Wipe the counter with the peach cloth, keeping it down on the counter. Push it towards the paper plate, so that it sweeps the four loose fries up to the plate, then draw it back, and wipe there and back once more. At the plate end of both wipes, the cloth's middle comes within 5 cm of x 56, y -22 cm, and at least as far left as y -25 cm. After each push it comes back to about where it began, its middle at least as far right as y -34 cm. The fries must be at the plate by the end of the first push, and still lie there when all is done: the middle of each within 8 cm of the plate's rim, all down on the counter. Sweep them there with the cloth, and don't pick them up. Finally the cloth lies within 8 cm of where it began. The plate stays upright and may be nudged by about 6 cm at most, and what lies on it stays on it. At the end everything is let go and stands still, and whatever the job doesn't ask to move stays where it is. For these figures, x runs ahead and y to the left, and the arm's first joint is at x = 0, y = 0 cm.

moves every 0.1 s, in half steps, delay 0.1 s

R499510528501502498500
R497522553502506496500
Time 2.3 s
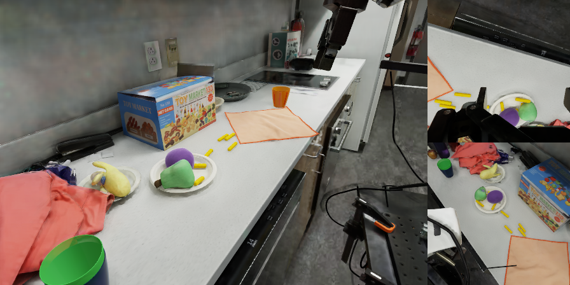C528 R554536383474596489474482405087e664467314

R496532581501508492500
R494538600502510490500
R494538611505508489500
R492538614505506489500
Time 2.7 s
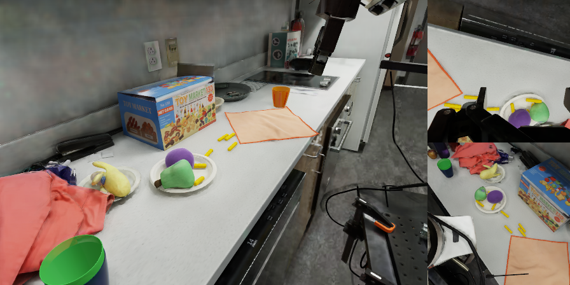C528 R553541390475596490469482407087e658464317

R494538615506506487500
R494538615506506487500
R495528592505504489500
R495528592505504489500
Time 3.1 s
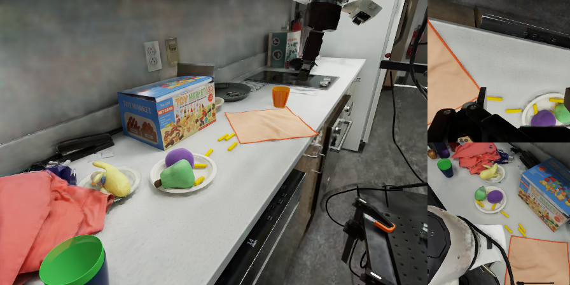C528 R552547404479597492464484408087e647460324

R494530593506504492500
R495532602506506492500
R496526585503504493500
R493530586503504493500
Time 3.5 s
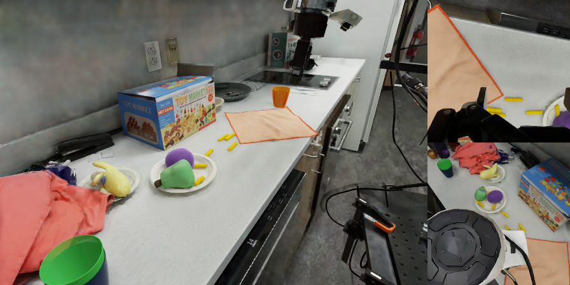C528 R552552415483598494460488409087e638459329

R488534588503504493500
R487538597503506493500
R489532580501504494500
R489536585501506494500
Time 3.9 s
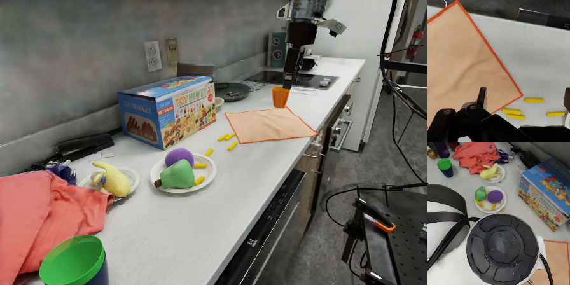C528 R552557426487599496456491411087e628459335

R488540588502506494500
R488544597502506494500
R489536580502504494500
R490542583502504494500
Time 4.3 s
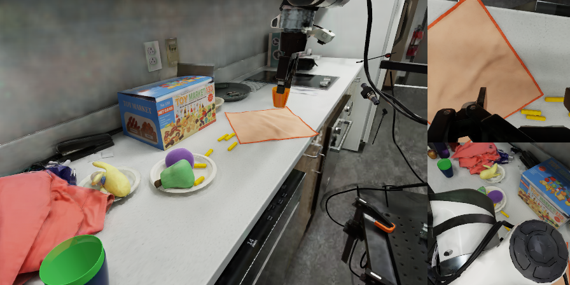C528 R551563436490599497452492413087e617460341

R488546584502506494500
R489552591503506493500
R490542578502504494500
R490548578502504494500
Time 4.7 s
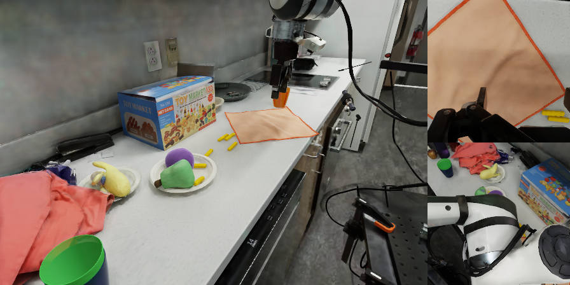C528 R551570445494600498448495415087e607464347

R488554578502506494500
R490562583503506493500
R490552568502504494500
R490562563502502496500
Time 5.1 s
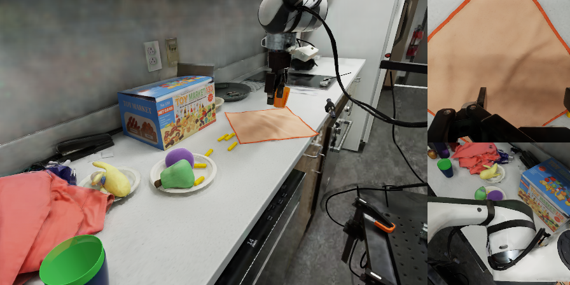C528 R550578454498600499445497417087e598469353

R488570558503502497500
R489578556503502499500
R488566547
R489562536
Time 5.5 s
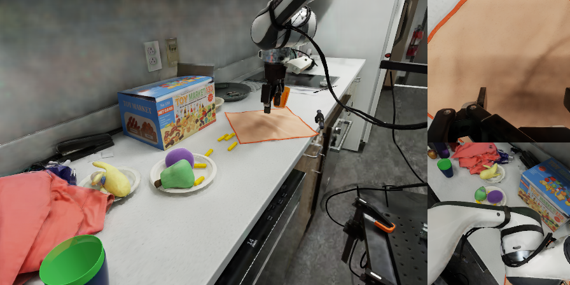C528 R550588460500600499442500418087e591475358

R489554530
R490546524
R489540519
R490528518
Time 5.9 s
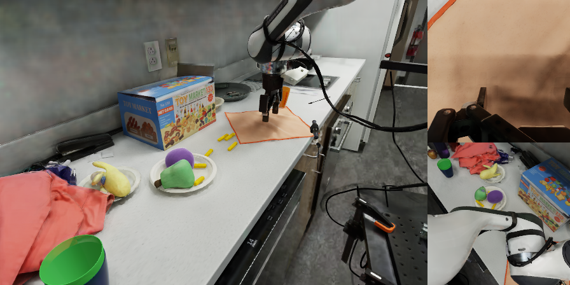C528 R550597463501600500442500419087e588480362

R490522513
R492518509
R491518505
R492518503
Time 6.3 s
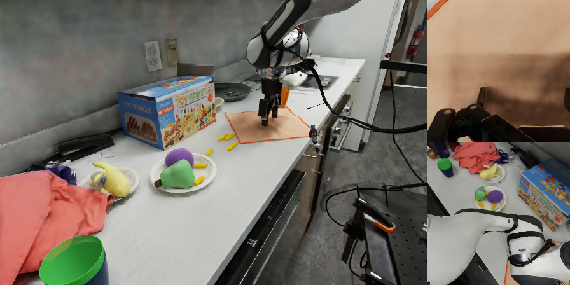C528 R550601463502600500442501419087e586482363

R495520502
R496522498
R498516499
R498516499
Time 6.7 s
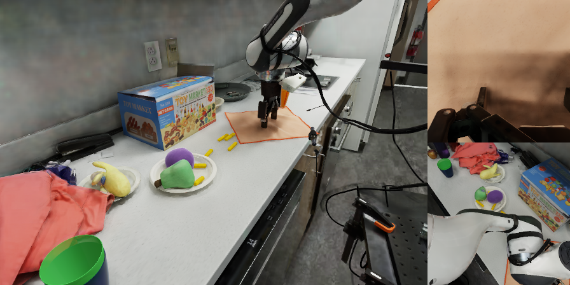C528 R549602463501600500442501418088e586483364

R498516499
R498516499
R498516499
R498514499
R501514498
R502514496
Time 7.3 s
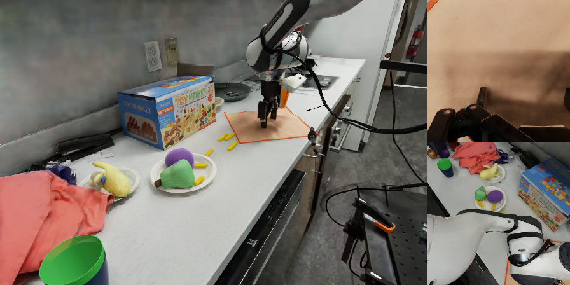C528 R549602464501600500442500418088e586482364

R502514496
R509510480500492500500
R518508464500484500500
R522506435500470500500
R525506406498460499500
R513506384496452498500
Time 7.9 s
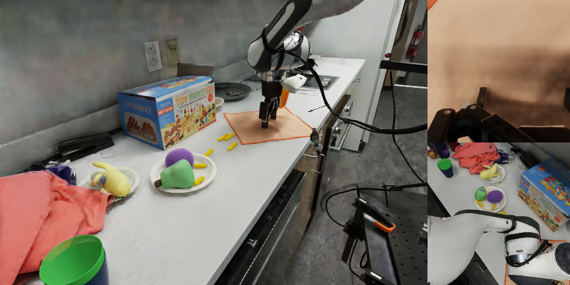C528 R549602462499600501449501414088e587481363

R498506373497448497500
R499506397497462497500
R485506404499466497500
R474506410499466497500
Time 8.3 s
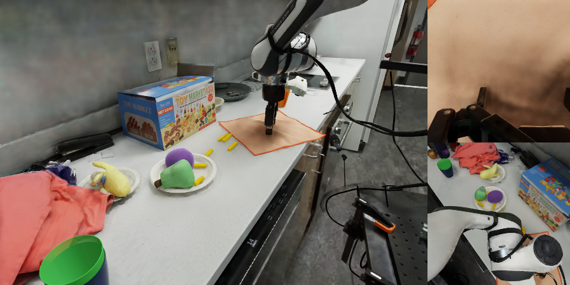C528 R547602449499600500468500405088e590475357

R473506421499468497500
R461506420499472497500
R454506421499474497500
R449506421499476497500
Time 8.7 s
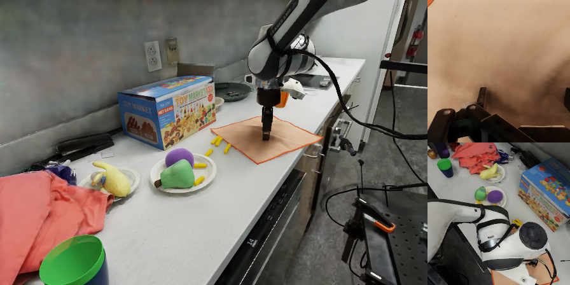C528 R540602440499600500481500402088e591473353

R445506422501482498500
R445506422501488498500
R446506422500492496500
R452508425500500496500
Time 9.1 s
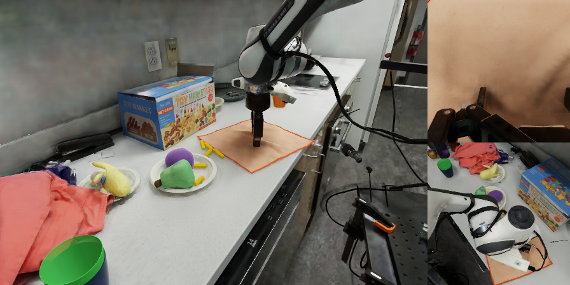C528 R530602430498600500490500400088e590472350

R457510429500508496500
R489514465500510496500
R520518498500508496500
R550518535500508496500
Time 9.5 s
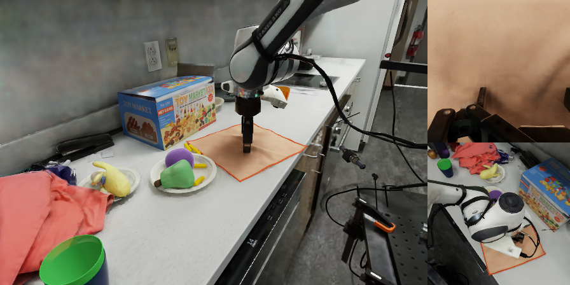C528 R522602423498600500489500401088e588472348

R569518558500510496500
R573518564500508496500
R576518572500506496500
R573518573500504496500
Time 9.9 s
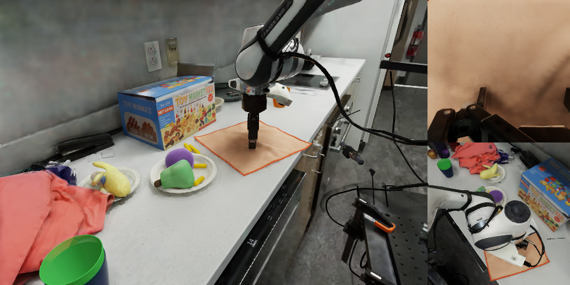C528 R529602430498600500484500401088e590472350

R564516569
R562516573500502496500
R561516576497504497500
R556516572
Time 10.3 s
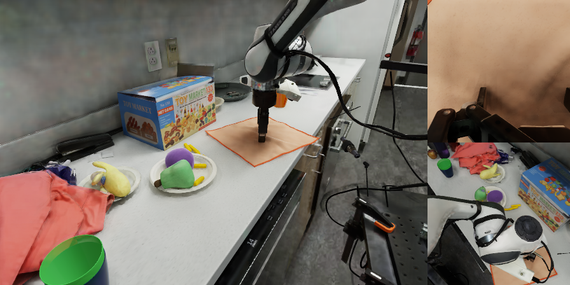C528 R538602439499600501482501402088e591473353

R557516575497504497500
R560516578
R554516571
R552516566497502497500
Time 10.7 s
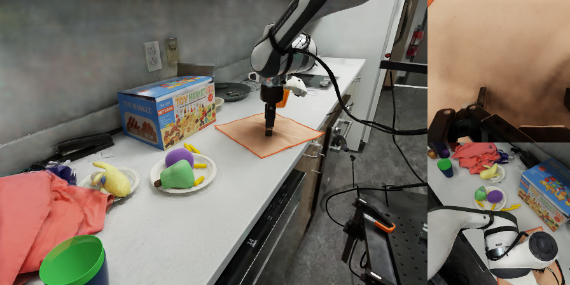C528 R546602450498600501479501402088e592475358

R547516562
R520512528
R497508497
R471506461
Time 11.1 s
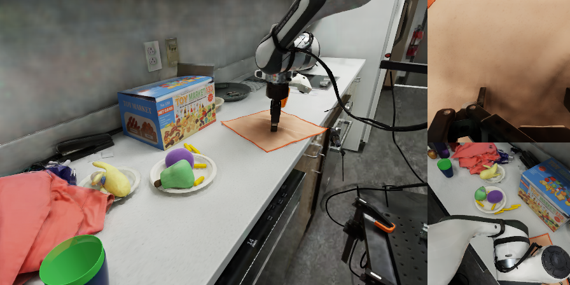C528 R552602457499600501478501403088e592476361

R453506438
R452506429
R451506416
R455506408497504497500
